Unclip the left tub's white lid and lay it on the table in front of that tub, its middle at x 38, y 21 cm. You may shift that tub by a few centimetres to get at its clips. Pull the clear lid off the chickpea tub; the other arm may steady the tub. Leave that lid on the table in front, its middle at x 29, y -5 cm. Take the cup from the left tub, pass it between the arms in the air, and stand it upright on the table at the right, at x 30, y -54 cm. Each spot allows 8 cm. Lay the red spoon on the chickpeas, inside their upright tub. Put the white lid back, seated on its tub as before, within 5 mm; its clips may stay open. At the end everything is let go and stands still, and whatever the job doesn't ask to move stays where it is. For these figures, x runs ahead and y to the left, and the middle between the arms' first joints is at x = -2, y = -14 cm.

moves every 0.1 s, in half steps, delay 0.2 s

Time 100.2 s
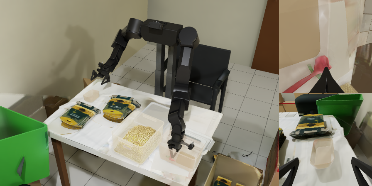C534 R420788707449531420416500554099e459739813 L547808540481590460455456423000e575758628

L494524505
L497532511
L499536514
L499534519506502499500
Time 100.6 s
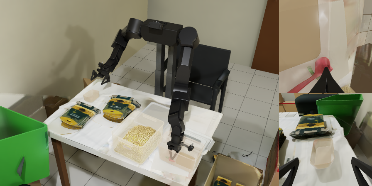C534 R420788707449531420416500554099e459739813 L546808537481588457455453424000e574757627

L500534521508502498500
L505534522507500496500
L509534525507500496500
L511534526508502498500
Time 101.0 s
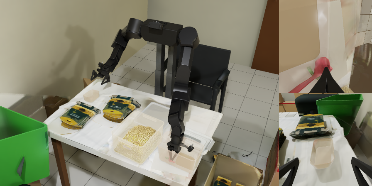C534 R420788707449531420416500554099e459739813 L546808537480588457455453424000e574757627

L514536527507502496500
L520536526507500496500
L525536525507500496500
L524536524506500495500
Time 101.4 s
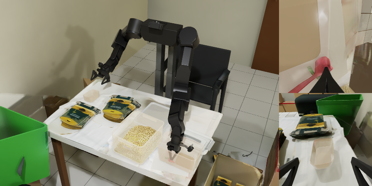C534 R420788707449531420416500554099e459739813 L546809537479588457455453424000e574757627

L523534522506500495500
L519522519506500495500
L520508517506500495500
L517496511
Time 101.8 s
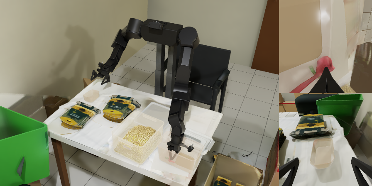C534 R420788707449531420416500554099e459739813 L546809538478588459455453424000e574758628

L520484503
L519486497497500495500
L520494496495498496500
L521502498
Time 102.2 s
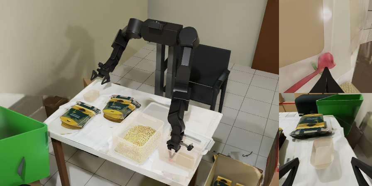C534 R420788707449531420416500554099e459739813 L545807540478590461455455423000e575758628

L521504500
L519506501
L519506501
L519506501
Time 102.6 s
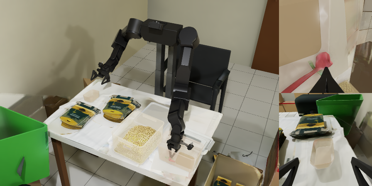C534 R420788707449531420416500554099e459739813 L546807540479589460455455423000e575758628

L515502499
L508500498
hold
hold
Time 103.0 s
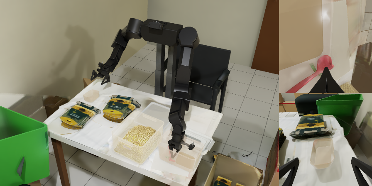C534 R420788707449531420416500554099e459739813 L548807540480589460455455423000e576759628

hold
L501500502500500500539
L500500500500500500539
L500502500499502498529
L500502500500502500508
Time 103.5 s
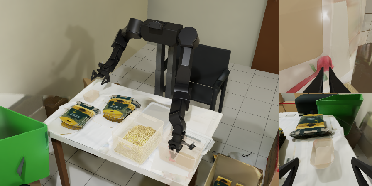C534 R420788707449531420416500554099e459739813 L548807540480589460455455423030e576759628

hold
hold
hold
L499502498507490496500
L498500496512482493500
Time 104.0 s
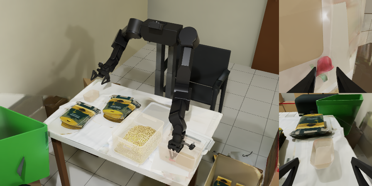C534 R420788707449531420416500554099e459739813 L548807540480589460454455423037e576758627

L484500495509488500500
L475496491
L474510502
L474516507
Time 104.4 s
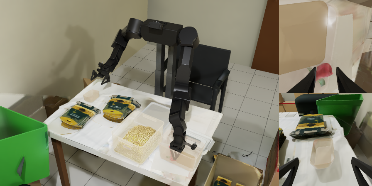C534 R420788707449531420416500554099e459739813 L552808538489592462460461417037e574756626

L473508505
L471502506503502505500
L472498503
L472496503
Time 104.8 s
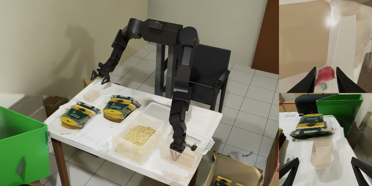C534 R420788707449531420416500554099e459739813 L552811539489592463459462417037e574756626

L472496503
L473494501
L478494500
L486494499
L492494497
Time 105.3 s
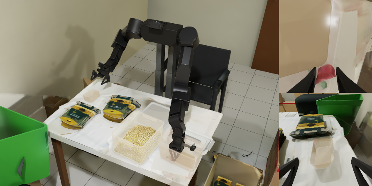C534 R420788707449531420416500554099e459739813 L550811540488592463459462417037e573756626

L496496497
hold
hold
hold
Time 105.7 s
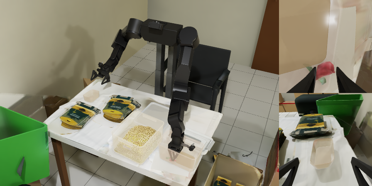C534 R420788707449531420416500554099e459739813 L549810539487592463460461417037e573755625

L500504500
L500510500
L501514502
L504516503
L504510503
L505510504
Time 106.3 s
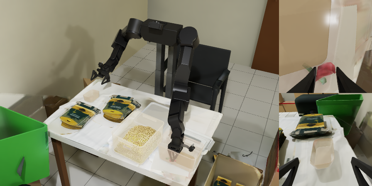C534 R420788707449531420416500554099e459739813 L549811539486592463460460418037e573755625

L505510504
L505510504
L505510506
L505510506
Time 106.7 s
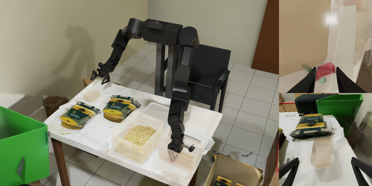C534 R420788707449531420416500554099e459739813 L549811539486592463460460418037e573755625

L507508505
L505506504
L506506503
L505506502
L506506503
L505506504
L505506502
L504506503
L502506504
L500506504
L502506504
L502508504502500499494
L502508504504500498494
L500508504504500498488
L500506504504500498488
L500506504504500498488
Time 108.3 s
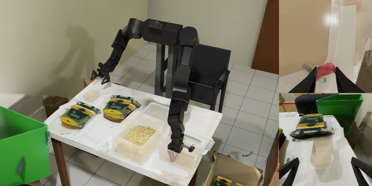C534 R420788707449531420416500554099e459739813 L548812538487592463459461417034e573755625

L500506504502502499494
L500506504502502499494
L500506504502500499494
L500506504502500499504
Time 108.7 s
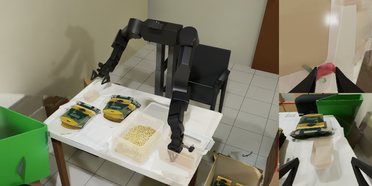C534 R420788707449531420416500554099e459739813 L548812538487592463459461417034e573754624

L502506504
L502506504
L502506504
L502506504
L502506504
L500506504
L502502504
L504498500
L505492497
L504488495
L505482493498498501500
L505476488
L507470483496496500500
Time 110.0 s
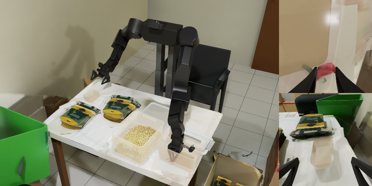C534 R420788707449531420416500554099e459739813 L549812539486592464460462417034e573754624

L507464478494496501500
L507464478494496501500
L506464477491498500500
L505466475491498500500
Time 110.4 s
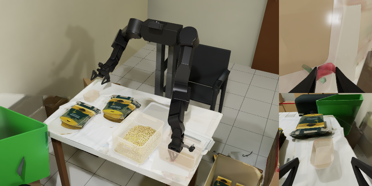C534 R420788707449531420416500554099e459739813 L549812540487593466461464416034e573754624

L505466475491498500500
L504468478492498502500
L504468478492498502500
L505472479494498501500
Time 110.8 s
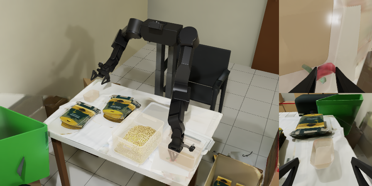C534 R420788707449531420416500554099e459739813 L549811539487593465461463416034e573754624

L503480485
L501484488
L499490494
L499496498
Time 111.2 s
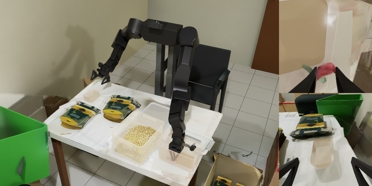C534 R420788707449531420416500554099e459739813 L550808537487592463462461416034e573753624

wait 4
L503490496498498501500
L506482495496496502500
L510476493496494502500
L511478494496494502500
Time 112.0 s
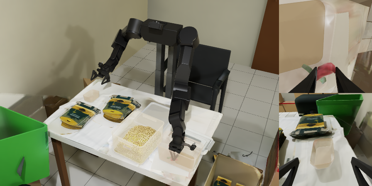C534 R420788707449531420416500554099e459739813 L550806536487591462463460416034e573753624

L511480494496494502500
L511478494496494502500
L513476495496494502500
L517472493496492502500
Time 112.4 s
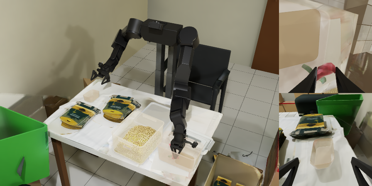C534 R420788707449531420416500554099e459739813 L552801535487590459467457416034e573753624

L516470492495490503500
L516468492495490503500
L510456493494496505500
L507444492492500506500
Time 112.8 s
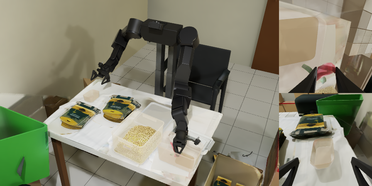C534 R420788707449531420416500554099e459739813 L555795534488589456473455415034e573753624

L511438490488500504500
L511438490489500501500
L503434496488502502500
L500428500486506503500
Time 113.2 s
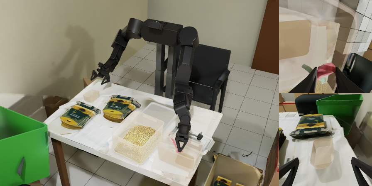C534 R420788707449531420416500554099e459739813 L556784532484586451476449417034e575753623

L496416505480510506500
L497418511478510505500e512512510
L486444525481522499500e521518514
L460468537488534495500
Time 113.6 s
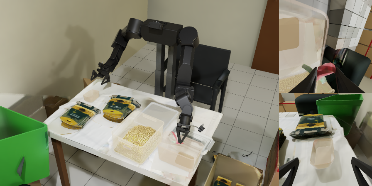C534 R420788707449531420416500554099e459739813 L556765532478578442475438426034e578752623

L457486543488538486500
L462484543488536486500
L459486546487536489500
L452488546487538489500
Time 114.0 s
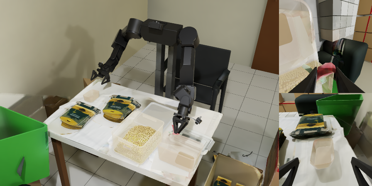C534 R420788707449531420416500554099e459739813 L548757538466574442457433440034e584754624

L444498548493536488500
L439504548500534487500e503500501
L457508534502524490500e494502501
L450516529508516494500
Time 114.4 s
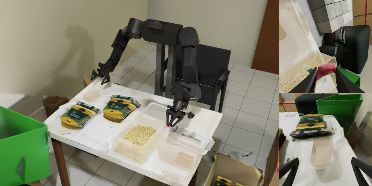C534 R420788707449531420416500554099e459739813 L538753546458573447439433457034e588753623

L431524536515518490500
L416522538516520487500
L439514525511512492500
L440522527513512491500
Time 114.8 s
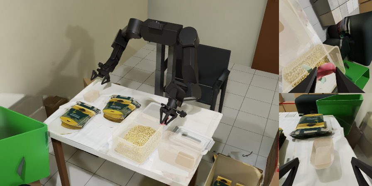C534 R420788707449531420416500554099e459739813 L529754551457578455431440461034e587750621

L434530533517516489500
L419530536518520486500e464460474
L437522526511514492500e474468480
L447520523510512488500
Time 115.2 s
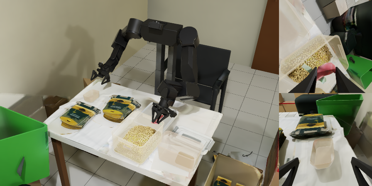C534 R420788707449531420416500554099e459739813 L517757556457584467424447462034e582745617

L440526532517512489500
L420528537518518486500
L435522532513514491500
L442524531513514491500e459466487
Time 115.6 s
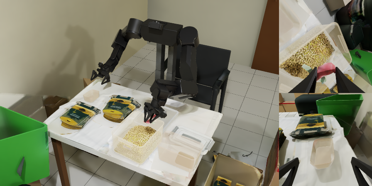C534 R420788707449531420416500554099e459739813 L507758560461589476418455465034e576738613

L438528533517514489500e455458488
L435524527513514482500
L449518523512510489500
L449540531513512491500
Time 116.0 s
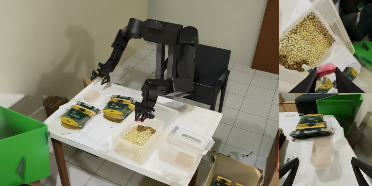C534 R420788707449531420416500554099e459739813 L497761564465593487412463469034e568732611

L454562529515512490500
L453566531515510490500e448488509
L462570527510506493500e461502512
L488572507501502493500
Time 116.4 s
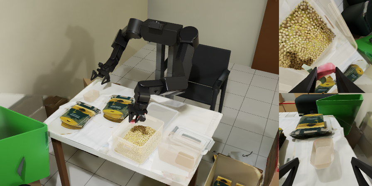C534 R420788707449531420416500554099e459739813 L487769569468595498409468473034e560729612

L497590511505498497500
L498580522510500497500
L494584532512502498500
L491572521506502499500
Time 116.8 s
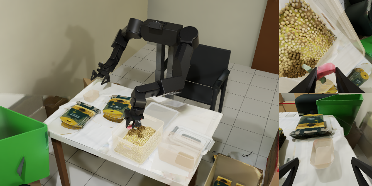C534 R420788707449531420416500554099e459739813 L487779568471595495408470475034e556731614

L492572520507500501500
L496570527510500497500
L496562527510500497500
L493552522506500499500
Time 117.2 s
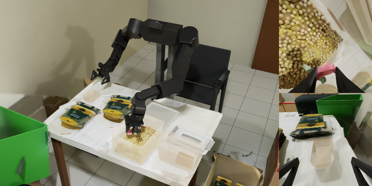C534 R420788707449531420416500554099e459739813 L487788568470595495408470476034e555735616

L492546524507500501500
L494540528508500498500
L493538526508500498500
L490536523506502499500
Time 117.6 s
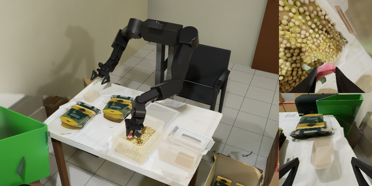C534 R420788707449531420416500554099e459739813 L487793567471595495408470475034e554737617

L490538523506502499500
L494538523506500499500
L493540526509500500500
L493536526509502500500
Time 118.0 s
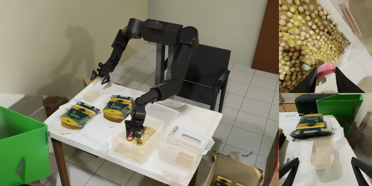C534 R420788707449531420416500554099e459739813 L487795567471596495408470475034e554737618

L493530526506502499500
L492524524
L492524524
L492522524
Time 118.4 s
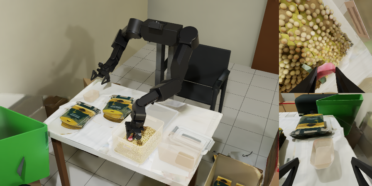C534 R420788707449531420416500554099e459739813 L487797567471596496408471475034e553738618

L492520523
L492516520
L493508513
L497502504
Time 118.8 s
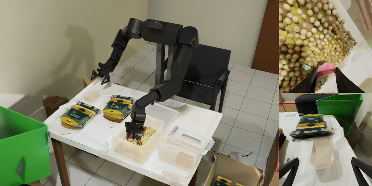C534 R420788707449531420416500554099e459739813 L486799570471596498407471475034e553739619

hold
hold
L500500500502500499526
L500500500502500499526
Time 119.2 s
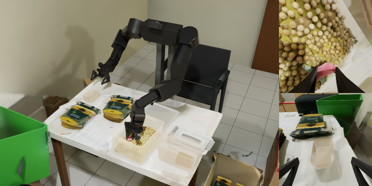C534 R420788708449531420416500554099e459739813 L486799570471596498407471475034e553739619

L500500500500500500518
hold
hold
hold
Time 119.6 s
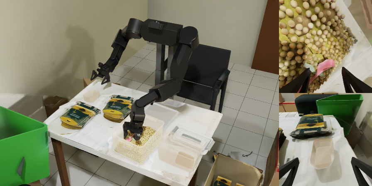C534 R420788708449531420416500554099e459739813 L485799570471596498407471475058e553739619

hold
L504454498
L505406497498498501500
L508368485480502508500
L518352475471502513500
L533378485473512512500
